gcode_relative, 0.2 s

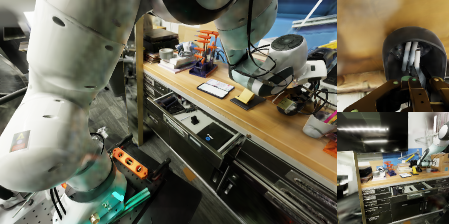R 702 -407 62, 55 -33 -77, 51 86 0, 5. Camera -12 -297 429, 59 48 -65, 62 -79 -3

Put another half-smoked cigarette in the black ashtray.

G91 G1 X0.1 Y-0.4 Z0.1 A0.0 B0.0 C0.0 S0.4
